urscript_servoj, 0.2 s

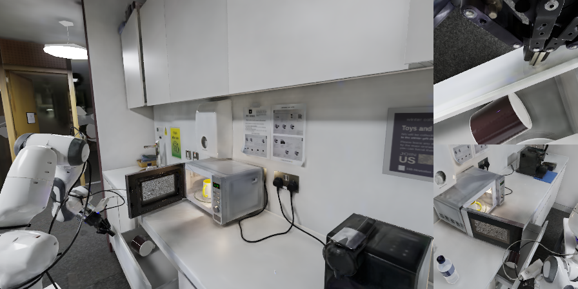R joints 28 27 23 -123 -67 125 -39, 440 332 -85, 49 -41 -77, 65 76 1, 0. Camera -89 -780 556, 80 58 -15, 59 -81 -2
servoj([0.4886, 0.4627, 0.3962, -2.1456, -1.1663, 2.1735, -0.6775])
rq_move(255)

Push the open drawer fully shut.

servoj([0.5234, 0.5799, 0.3369, -1.9806, -1.2491, 2.0798, -0.7447])
rq_move(254)
